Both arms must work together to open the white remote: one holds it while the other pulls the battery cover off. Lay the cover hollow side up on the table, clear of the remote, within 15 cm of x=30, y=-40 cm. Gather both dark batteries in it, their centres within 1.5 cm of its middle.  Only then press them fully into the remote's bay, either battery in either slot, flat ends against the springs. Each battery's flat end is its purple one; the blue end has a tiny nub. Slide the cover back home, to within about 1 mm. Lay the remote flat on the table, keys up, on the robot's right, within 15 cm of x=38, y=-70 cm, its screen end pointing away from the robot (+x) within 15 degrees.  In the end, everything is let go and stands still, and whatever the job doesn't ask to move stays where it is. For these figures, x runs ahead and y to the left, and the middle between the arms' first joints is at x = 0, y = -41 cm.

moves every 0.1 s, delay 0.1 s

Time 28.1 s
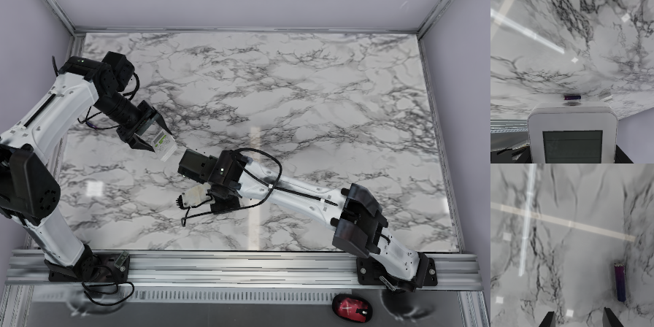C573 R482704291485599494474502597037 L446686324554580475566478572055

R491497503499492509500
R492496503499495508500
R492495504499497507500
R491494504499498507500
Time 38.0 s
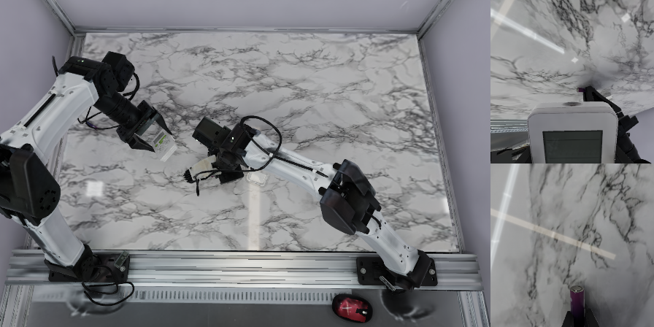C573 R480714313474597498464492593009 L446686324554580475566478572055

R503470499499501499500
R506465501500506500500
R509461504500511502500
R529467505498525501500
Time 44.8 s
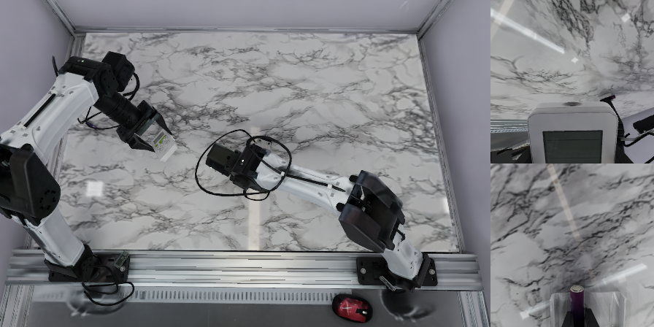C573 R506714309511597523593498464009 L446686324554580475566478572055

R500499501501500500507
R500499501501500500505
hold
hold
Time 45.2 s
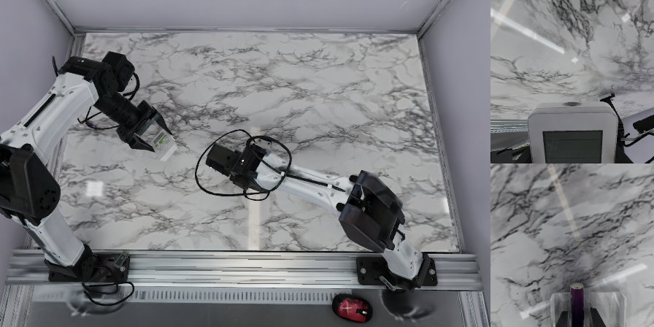C573 R506714309511597523593498464017 L446686324554580475566478572055

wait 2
R501498501
R501497501
R501495501
R501493501
R501490500
R501487500
R501482500
R501476501
R500473502
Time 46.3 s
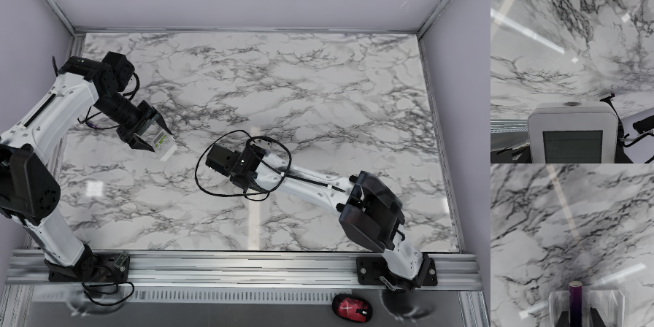C573 R506713309511597523593498464017 L446686324554580475566478572055

R500474502
R501479501
R502485501
R503489500
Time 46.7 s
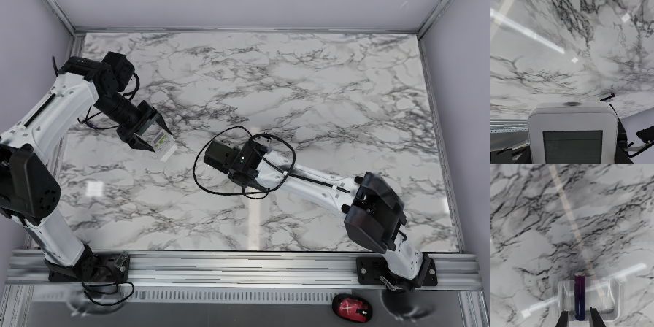C573 R505709309510597524593499464017 L446686324554580475566478572055

R502490501
R501490501
R501490501
R501490502
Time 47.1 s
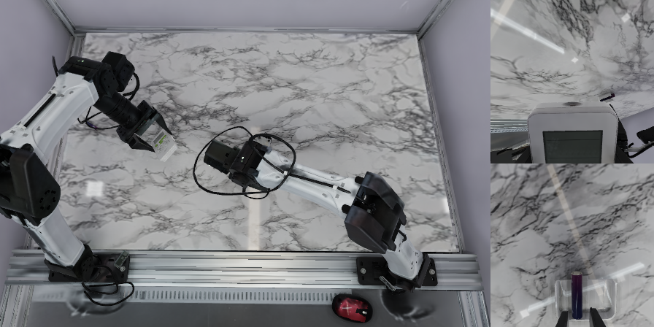C573 R506708309511597523593498464017 L446686324554580475566478572055

R500492502
R500495501
hold
R501502500
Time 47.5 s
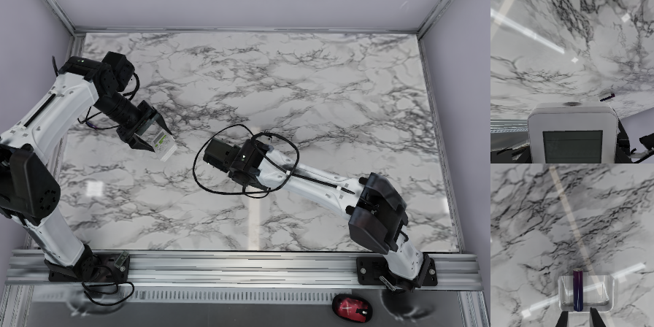C573 R505706309510597524593499464017 L446686324554580475566478572055

R501502500
R501502500
R500502500
R500502500
R500502500
R500502500
R501502500
R501502500
R484494504501502512507 L504495510508497496490
R467485508503504525507 L508491519517494493490
R450470511505507544524 L512483524528489488490
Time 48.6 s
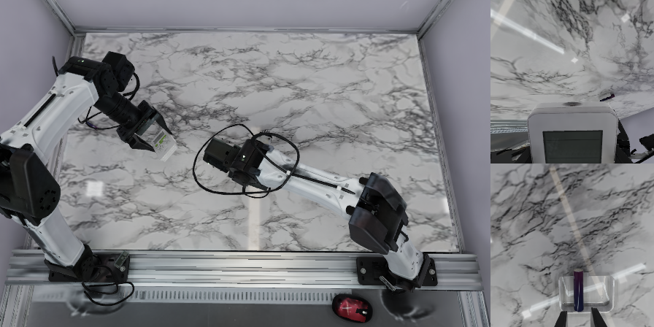C573 R504705310508596525593502464020 L446687325555580476566477572055

R439456513505508559520 L515471527537486483490
R436447512504506568536 L517462526543485478490
R432441515504504573524 L519459528545485475490
R435442515504499573535 L520462526544487472490
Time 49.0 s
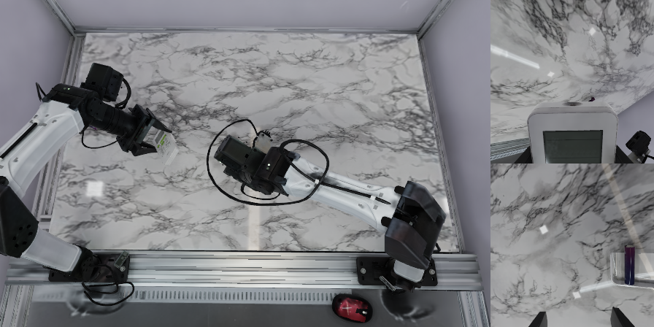C573 R494696310468590531581543459057 L448684325564576503553453570055

R438443512505495573521 L520463525543489471490
R443444507506489572521 L519460523544492469490
R448441503508486572508 L519455520545495468490
R453444502510483569505 L518457514543497469490
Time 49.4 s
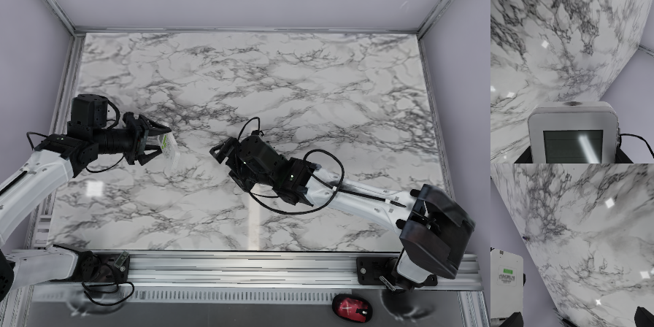C573 R481689312428560534546578459090 L450683325576557531532425558055

R457453501511481566500 L516462507541499470490
R466476502509483551500 L513475500532500477490
R475494503507485537500 L510486497523501483490
R487494500506488526500 L508486499517502488490
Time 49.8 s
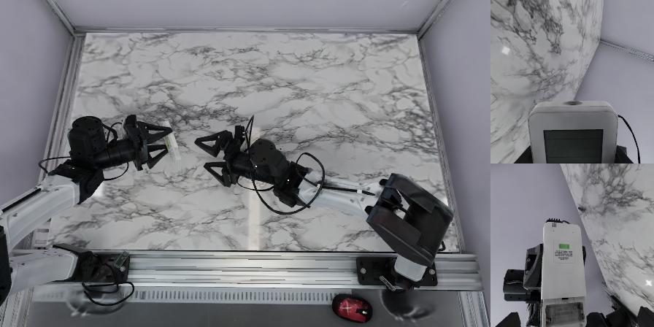C573 R470683315407522530511593465092 L452684325583534544514410541055

R495486498506492518500 L507479505514501492490
R498475497506494514500 L506473507514501494490
R499479497506495511500 L505477505512501496490
R500487498504495507500 L504481503510501497490
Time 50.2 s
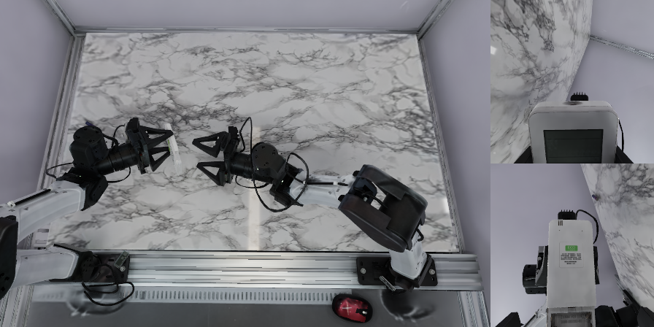C573 R467683315404509526500594467092 L452684325585527545509408537055

R500491498504495506500 L504483503510501497490
R501494499503496505500 L504484503509501497490
R501496500503498504500 L503486502508501498490
L502491501505500498490
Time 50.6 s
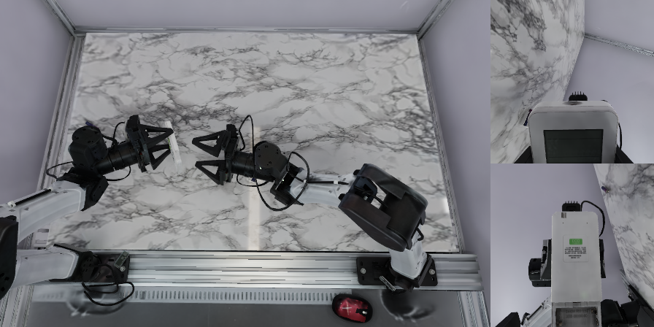C573 R467680314403503523496595469092 L453681325586523546508406532055

R499503500 L500495501503500499490
R500504500 L500497501
R500503501 L499500500
hold
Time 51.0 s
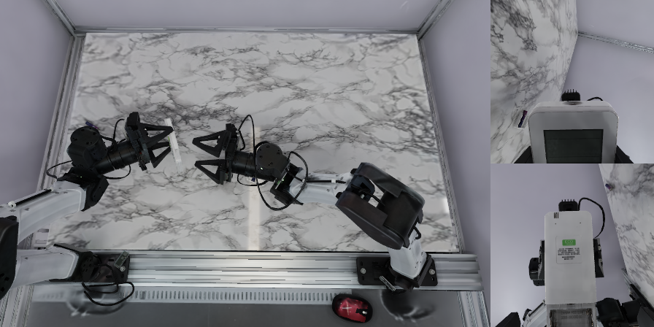C573 R467680314402501522495595470092 L454679325586520546507404528055

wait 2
R497503501
R494504502499501499500
R487503503
R480500504
R476495505499500501500
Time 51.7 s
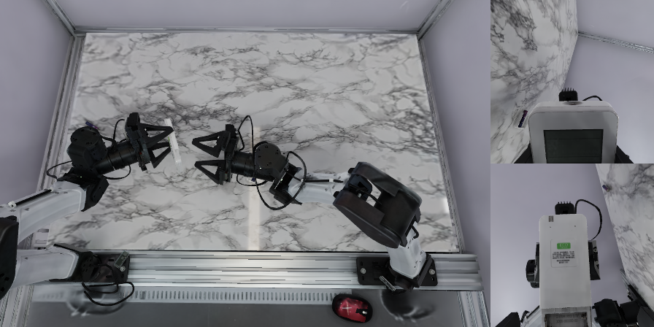C573 R466681315402502522495595470092 L454679325586520546507404528055

R477495504
R481498501
R483501498
R484501497
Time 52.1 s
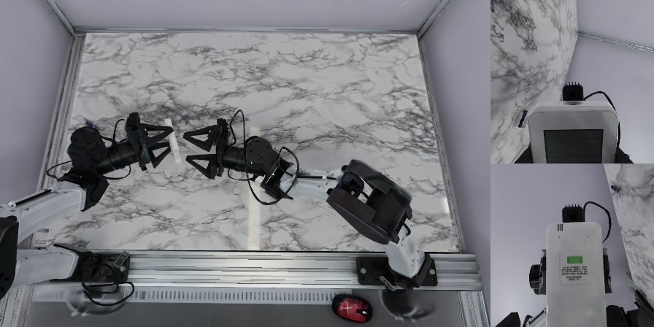C573 R461680318402500522493595471092 L454679325586520546507404528055

R485501498499500499500
R486500498
R486500498
R487500498
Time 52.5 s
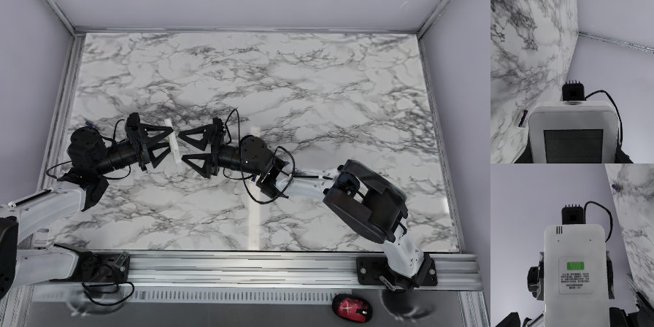C573 R459680318402500521493595471092 L454679325586520546507404529055

R488498497499500500500
R489497496
R491498496
R492498496
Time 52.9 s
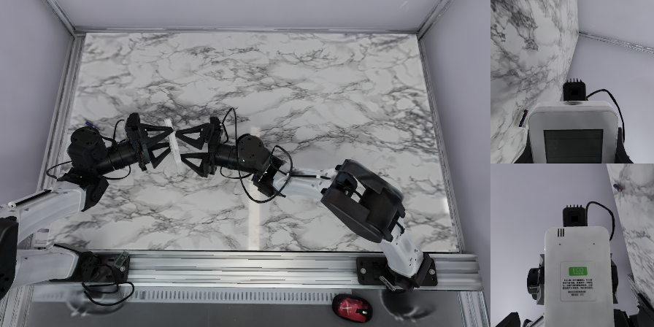C573 R457679319402499521493595471092 L454680325586520546507405529055

R493499496
R493499496
R494499496499500500492
R496501497499500500492
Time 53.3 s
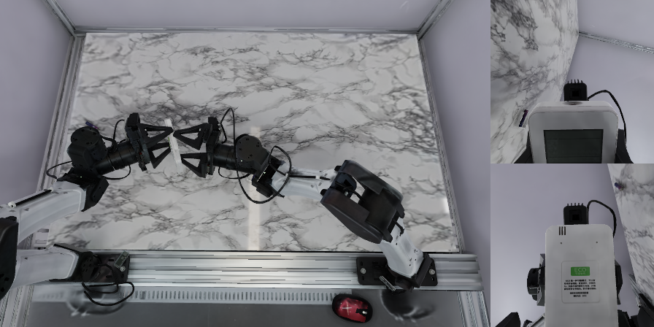C573 R456678318402499521493595471091 L454680325586520546507405529055

R499502500499501500484
R501502502500501499484
R501501502500501500484
R501499501501500500484
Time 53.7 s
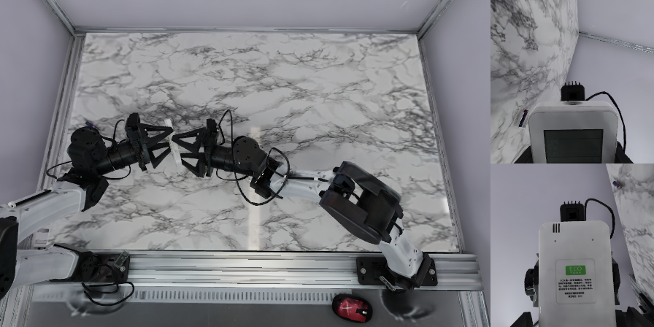C573 R455679317402500521493595470071 L454680325586520546507405529055

R501498500501500500484
R501498500501500500484
R501498500501500500484
R501498500501500500484
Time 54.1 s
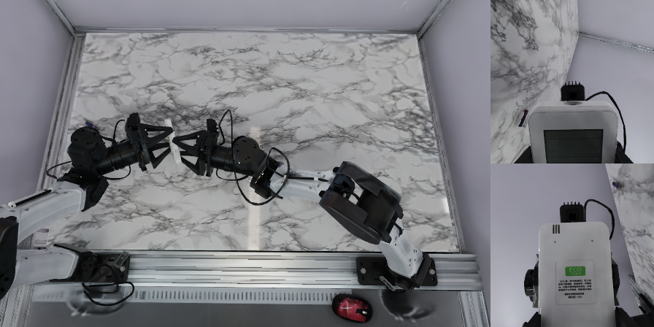C573 R455679318402500522493595470055 L454680325586520546507405529055

R501498500501500500492
R501498500501500500492
R501499500501500500492
hold
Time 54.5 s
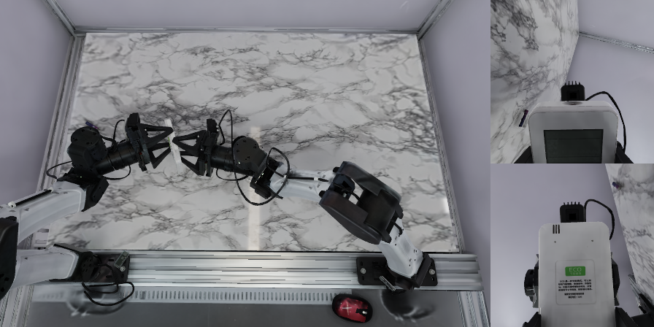C573 R455679318402500522493595470055 L454680325586520546507405529055

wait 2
L500500501500500500532
L500499501500500500532
L500500500500500500526
L500500500
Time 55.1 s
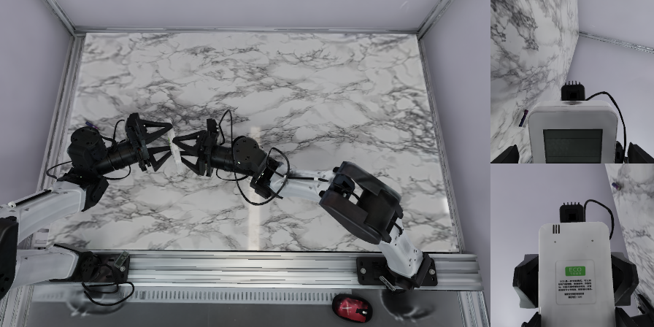C573 R455679318402500522494595471055 L454680325586520546507405529085

L501500500
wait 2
R501497500 L497499498500501500500
R502497500500499501490 L495499495
R505496500 L490498491499502500500
R507496501 L484499487499503501500
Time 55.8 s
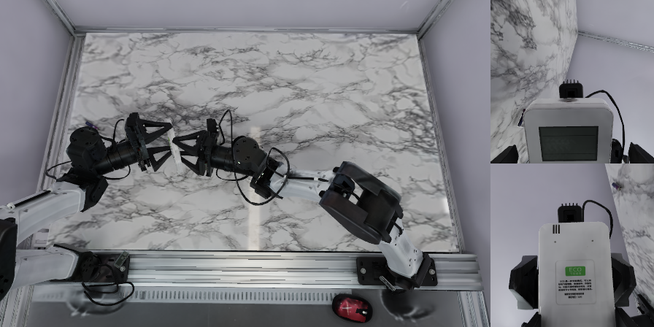C573 R455679318402500522494595471054 L453678325587519546507404528085

R509496500 L477504485496502502500
R510492502502499501490 L474509483494502502500
R514490501508499497490 L468520485488497507500
R517487500514499494490 L463529488482492510500
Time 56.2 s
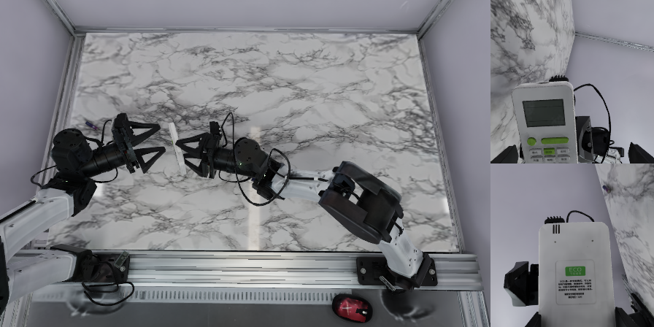C573 R457683317402504522497595469054 L446676322586519547507404527085

R525487490525497484490 L450538495475482521492
R530489483534495475490 L438543500468475530492
R536495474541491468490 L427541511466471540484
R538502470544487463490 L420538516465470547488
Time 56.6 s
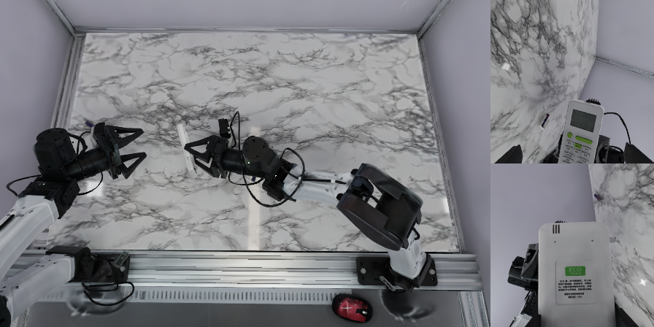C573 R464682315403515522513599489054 L433682323572541556516412544077

R540513468544483461490 L418541515463475551484
R541524467543480459490 L417547511460479553489
R542532465541476459490 L417548509458485554484
R542535463540473459490 L418545507458490554488
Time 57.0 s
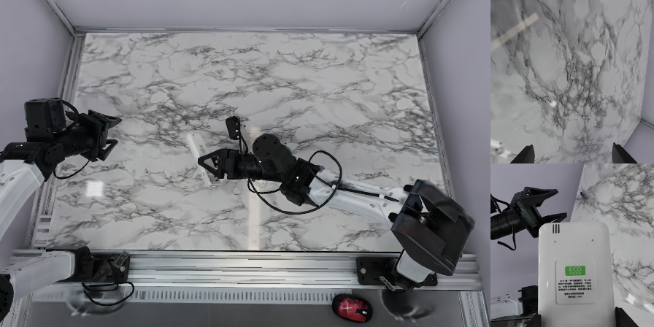C573 R476679308409536519541585532054 L413688334532579552535439571058

R541536462538469461490 L425538509461495550485
R542536462537466462490 L432533510464499546491
R542538463535462464490 L452521510474501533491
R543539464534460465490 L468510511483501523500
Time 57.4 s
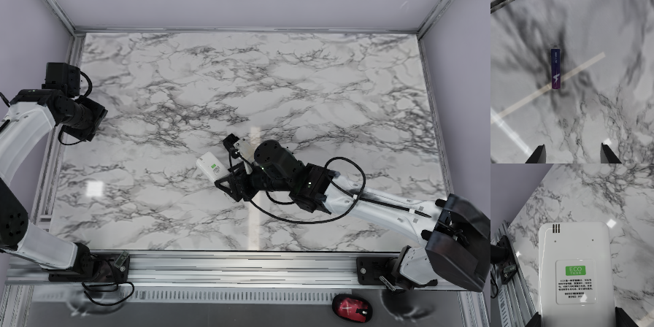C573 R486686299421560513550550570054 L395700344491597525547482587041

R542540464531458467490 L480502502490500514500
R541540465528456468490 L487498497493500509500
R534537468523460474490 L491500493493500506500
R528533473518465478490 L493502491493500505500
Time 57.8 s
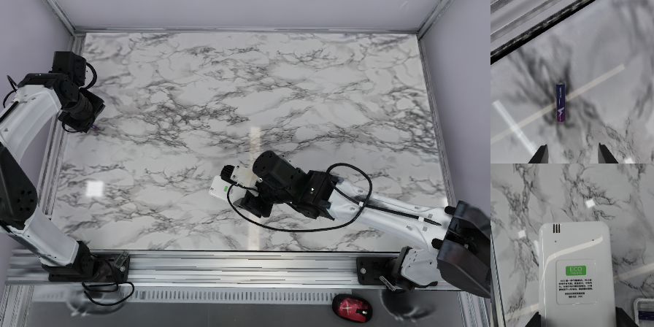C573 R496695291438578507528514595054 L390701347480596519549493587038

R518530481512477486490 L494502493494500505500
R511530486506486491490 L494503494494500505500
R507532490502493494490 L495503495495500504500
R503533493500497496490 L497502496497500503500
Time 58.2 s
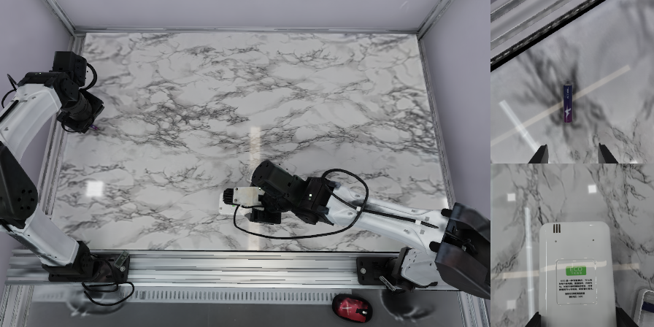C573 R501701287446584504506499600054 L389702346478596516549497587038

R501531495499498497490 L499501497
R501529495498499497490
R501524495498499498490
R501520494
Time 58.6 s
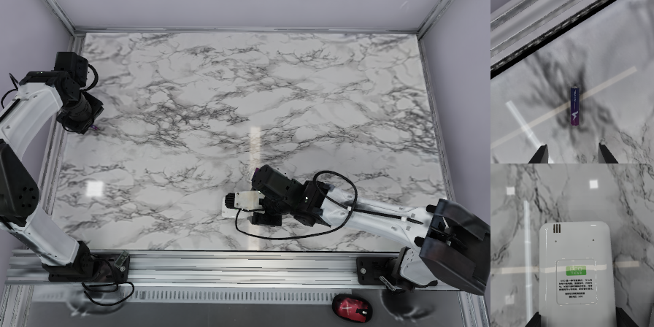C573 R502708286448585504505499600054 L388702345475596513549501587038

R502518494498499498490
R502516494498499497490
R502514494498499497490
R502513494498499497490
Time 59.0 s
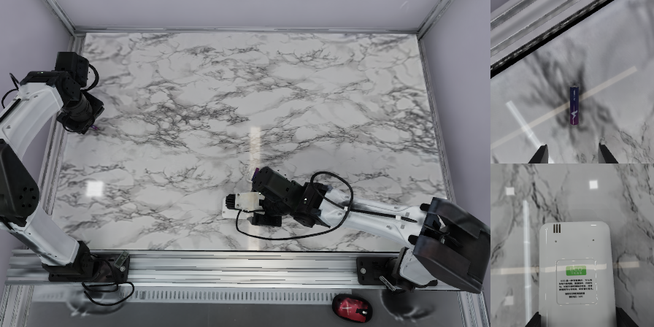C573 R502710286448585504505498600054 L388702345475596513549501587038

R502512494498499497526
R502512494498499497526
R503512493497499497521
R504512493497499496500
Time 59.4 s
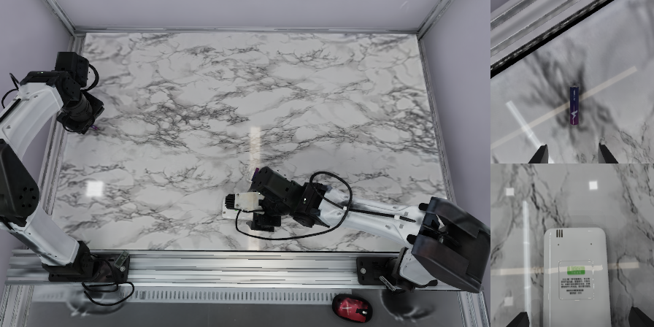C573 R502710286448585504505498600078 L388702345475596513549501587038

R504509494498499497500
R502504496
R502502497
R504498498
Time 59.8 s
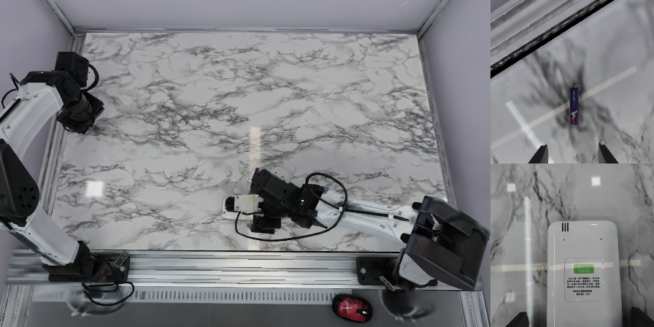C573 R502713285449586503504499600079 L388702345475596513549501587038

R506495498
R510488498
R514481498
R515472499
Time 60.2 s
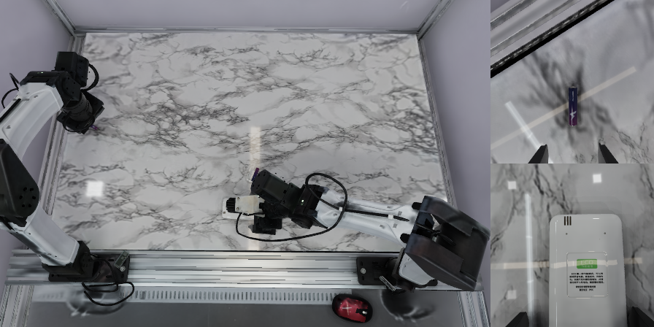C573 R503713284451587502504500600079 L388702346475596514549500587038

R515466501
R512470502
R511477503
R508485504
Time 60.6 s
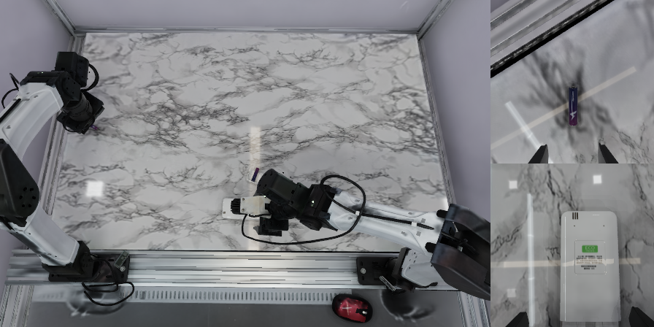C573 R506707283451587502503499600079 L388702346475596514549500587038

R505488504
R502487504
R500486504500501503500
R500486505500501503500
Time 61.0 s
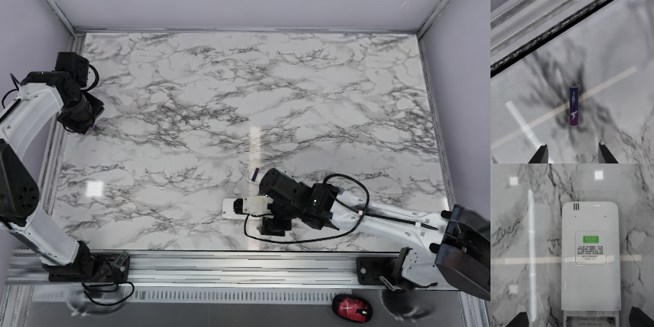C573 R508707283453588501502500600079 L388702345475596513549500587038

R500486505500501503500
R499487505500501503500
R497489504501501503500
R496493502
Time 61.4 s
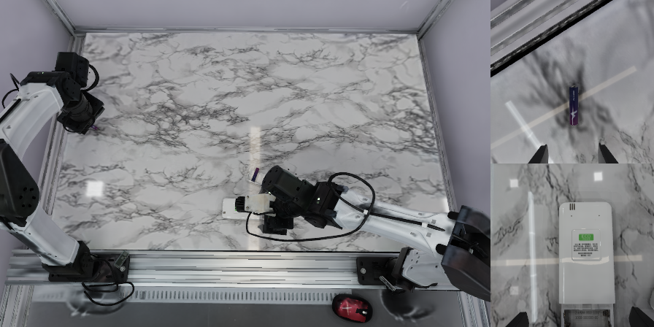C573 R509705284451587501504501600079 L388702345475596513549500587038

R496496501
R497497501
R497497501
R497498501
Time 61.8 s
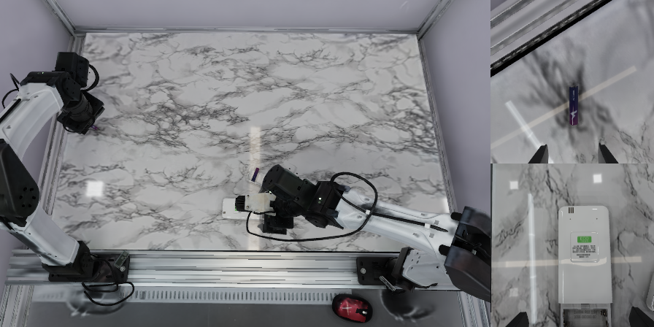C573 R509704284451587501504500600079 L388702345475596513549500587038

R498499500
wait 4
L499503503
L498506505501501499500
L495513508
L492519509501502499500
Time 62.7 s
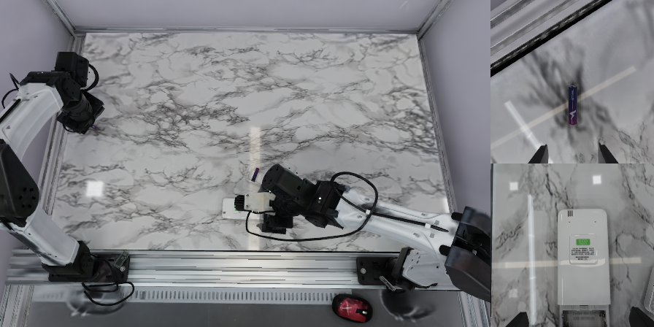C573 R508703284450587502504500600079 L389702346476596514549499587038

L492519507
L490522505499502500495
L488525504498501500495
L489525503497501500500
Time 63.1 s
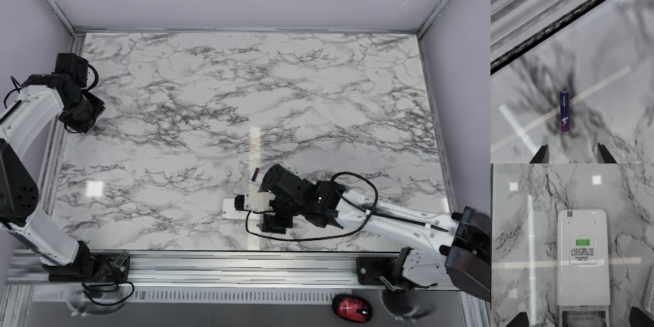C573 R508703284450587502504500600079 L388704348477596518551496586035

L490526502496500500500
L491525501496500500500
L492523500496500500500
L491523499496500500500
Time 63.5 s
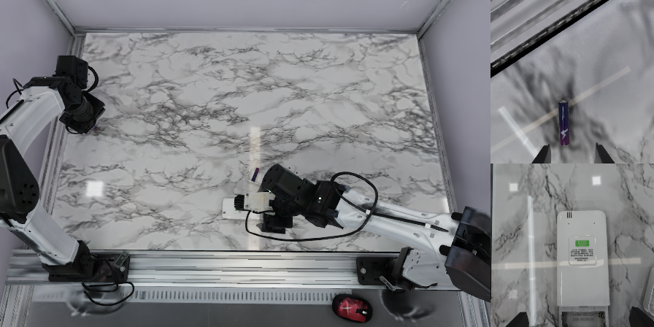C573 R508703284450586502504500600079 L387707348477596518551496586034

L491523499496500500500
L492521499496499500500
L492520498496499500500
L493519497496499500500
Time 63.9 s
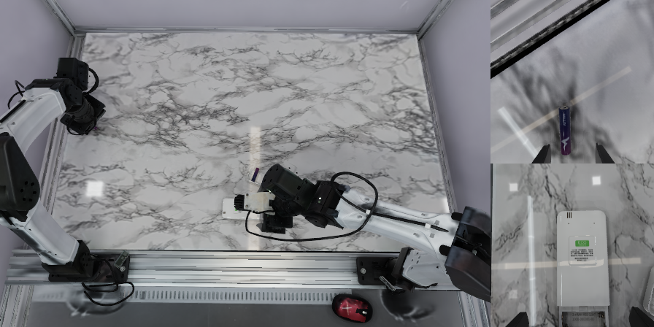C573 R508703284450586502504500600079 L386709349477596517551497586034

L493518497496499500500
L493517497496499500500
L493516498496499500500
L493515498496499500500
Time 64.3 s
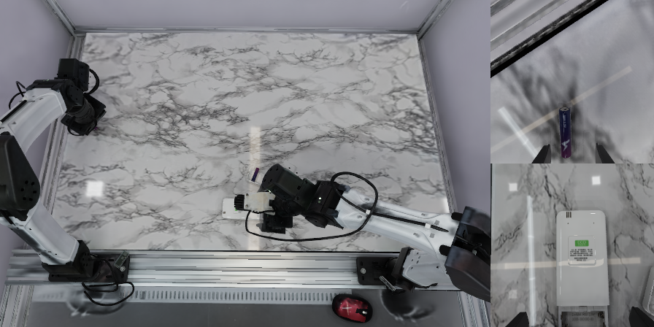C573 R508703284450586502504500600079 L386710348477596517551497586034

L493515497496499500500
L494513498496500500500
L496507499
hold
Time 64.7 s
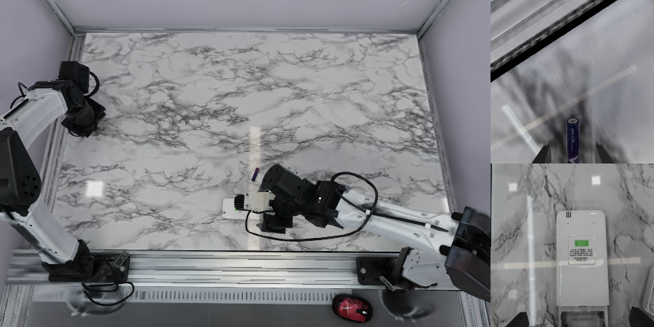C573 R508703284450586502504500600079 L385714347477596513550500587034

L500498502
L501498502
L501498502
L501498502
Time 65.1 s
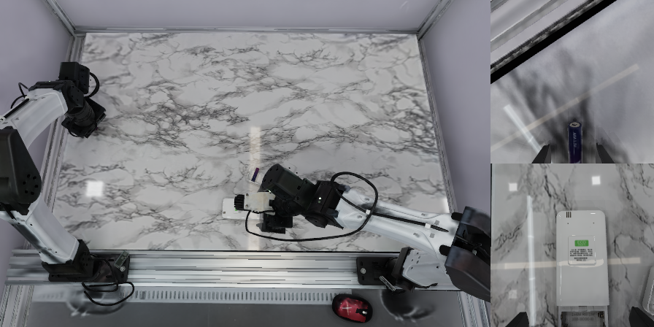C573 R508703284450587502504500600079 L384715347477596513551501586034

L501498502
L501498502
L501498502
L500498502
L500498502
L500498502
L500498502501500500495
L501498502501500500495
L500498502501500500490
L500498502501500500490
L500498502501500500490
